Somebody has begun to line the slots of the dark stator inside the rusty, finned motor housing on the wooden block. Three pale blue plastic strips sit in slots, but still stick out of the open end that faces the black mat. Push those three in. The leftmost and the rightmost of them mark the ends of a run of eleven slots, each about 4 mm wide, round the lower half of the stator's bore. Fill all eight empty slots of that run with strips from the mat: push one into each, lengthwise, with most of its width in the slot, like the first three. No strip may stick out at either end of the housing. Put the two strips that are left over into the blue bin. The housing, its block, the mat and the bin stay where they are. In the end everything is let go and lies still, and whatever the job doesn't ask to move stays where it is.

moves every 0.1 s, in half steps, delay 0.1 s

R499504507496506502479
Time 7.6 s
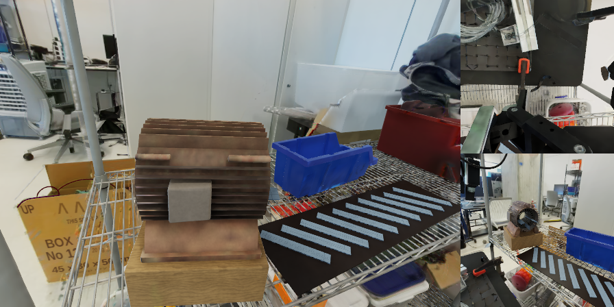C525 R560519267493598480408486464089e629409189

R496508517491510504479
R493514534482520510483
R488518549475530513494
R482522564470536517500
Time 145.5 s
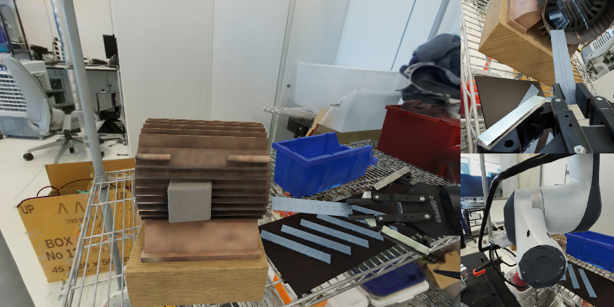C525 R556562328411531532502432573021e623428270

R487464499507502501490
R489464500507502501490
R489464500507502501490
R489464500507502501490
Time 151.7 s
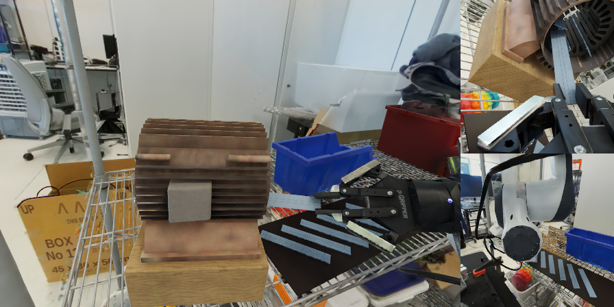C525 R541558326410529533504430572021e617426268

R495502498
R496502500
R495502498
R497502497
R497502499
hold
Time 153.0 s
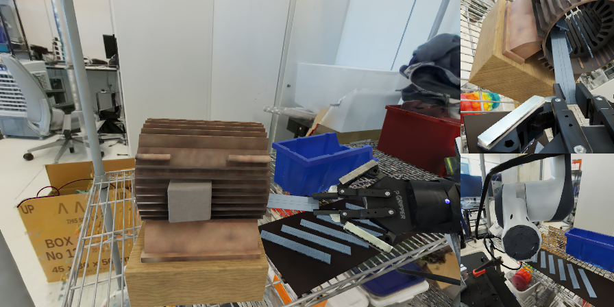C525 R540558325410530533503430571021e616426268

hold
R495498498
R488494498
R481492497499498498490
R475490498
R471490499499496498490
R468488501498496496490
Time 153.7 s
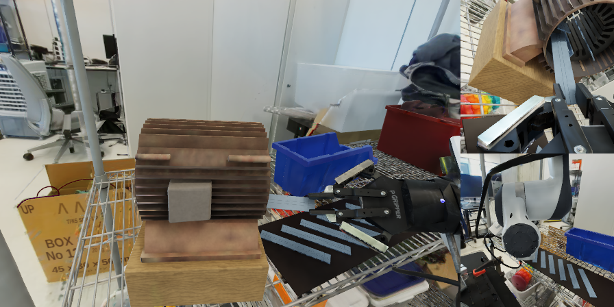C525 R538558325410530532502430571021e615426268

R466488502
R465488500498498496490
R462488499498498496490
R462488499497496497490
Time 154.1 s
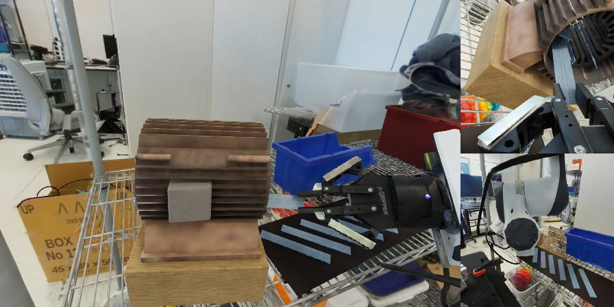C525 R533558326410531531500429571021e613426268

R458488498498496496490
R461490499496496495490
R462492499496498495490
R467492499
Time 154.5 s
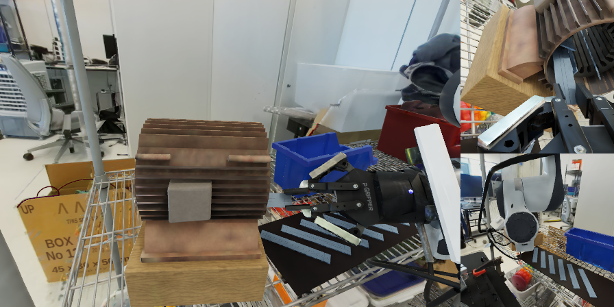C525 R528557326410533529497429570021e610426267

R473494498
R478494499495498498490
R478496499
R478496499
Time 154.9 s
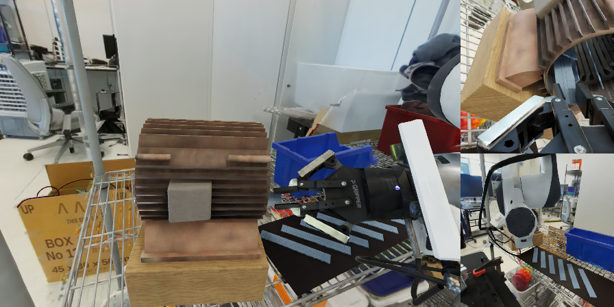C525 R524557326410534528495428570021e608426267

R478496499
R484498498
R489498500
R494498501
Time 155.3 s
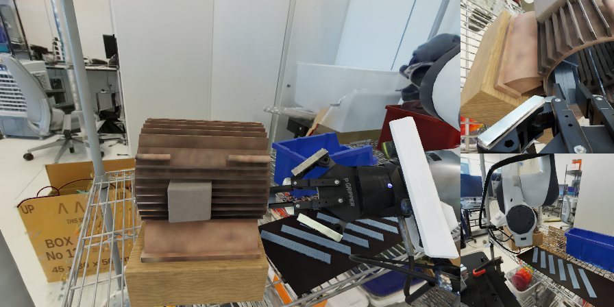C525 R521556326410535527494428570021e607426267

R496498500
R496498500
R496498500
hold
hold
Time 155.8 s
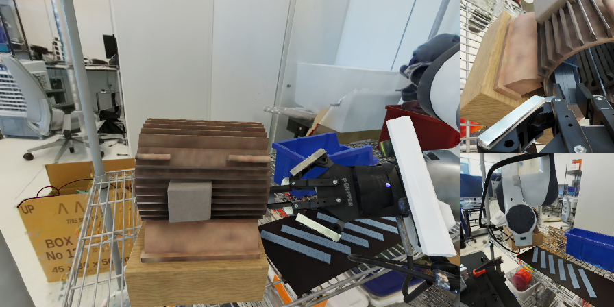C525 R521556326410535527494429570021e607426267

hold
R503498501
R505498502
R504500500
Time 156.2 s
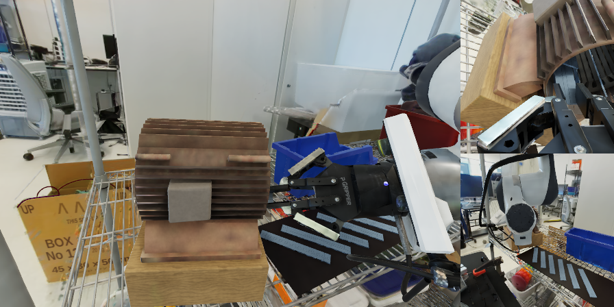C525 R520556326410535527494430571021e607426267

hold
hold
hold
hold
R499500498502498499514
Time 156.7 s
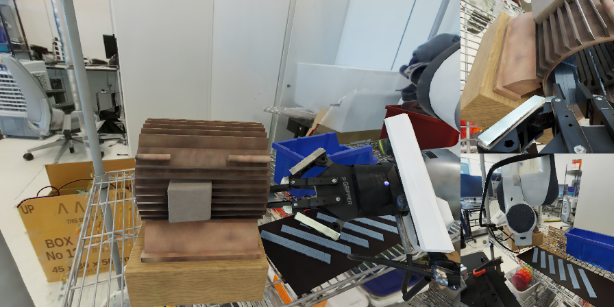C525 R521556326410535527495430572021e608427267

R499500498502498499514
R499498498502498499514
R499498498502498499507
hold
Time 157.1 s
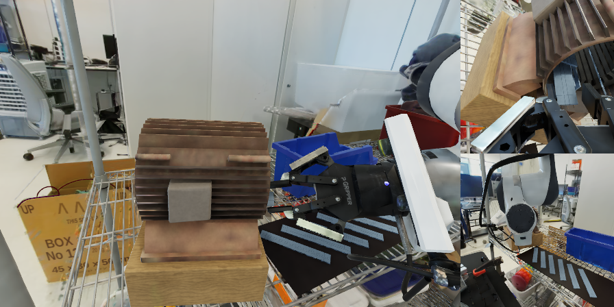C525 R521556326410535527495430572036e608427267

hold
hold
hold
hold
hold
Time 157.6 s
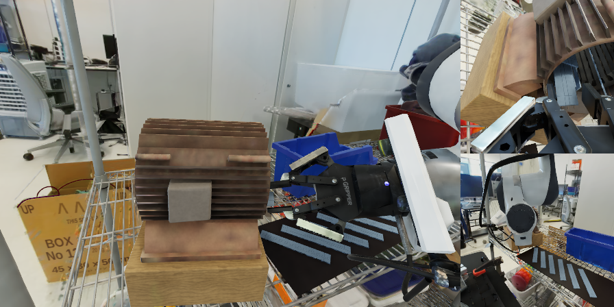C525 R521556326410535527494430571036e608427267

hold
R508502503
R516504506
R527508512
R536514519
R541516524
R538516527
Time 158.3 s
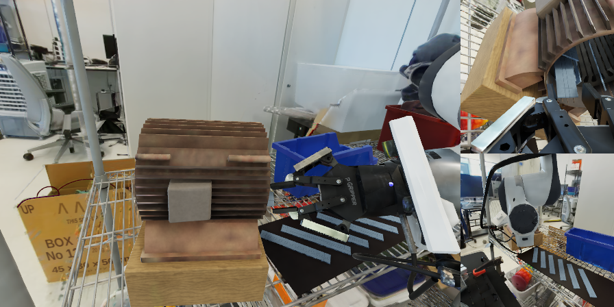C525 R524557327411536527492429570036e608427267

R527510523
R518504521496502506500
R509500516496502506479
R504498514495502504479
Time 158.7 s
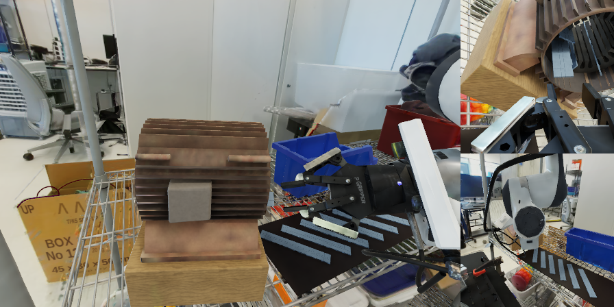C525 R528558329411537527492429570034e610427268

R485500511495502504483
R470500506495502504493
R456502504495502504500
R446504501493502505500
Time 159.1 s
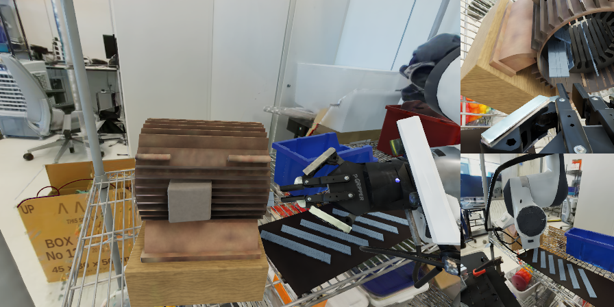C525 R527557330411536527492428569015e610427268

R442508503493504503500
R443510505494504501500
R446512506494506501500
R447512508494506501500
